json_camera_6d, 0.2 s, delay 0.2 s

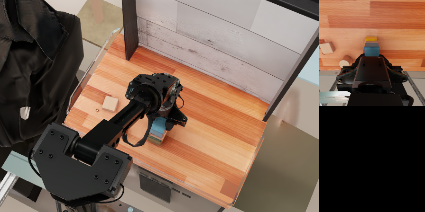R 5 27 868, 0 37 93, 90 40 -16, 28. Camera 887, 0 -37 -93
{"arm": {"position": [0.005, 0.027, 0.868], "rotation": [0.431, -0.837, 0.338, 0.902, 0.400, -0.161], "gripper": 0.028}}

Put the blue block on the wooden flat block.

{"arm": {"position": [0.005, 0.027, 0.869], "rotation": [0.434, -0.836, 0.336, 0.901, 0.403, -0.162], "gripper": 0.043}}
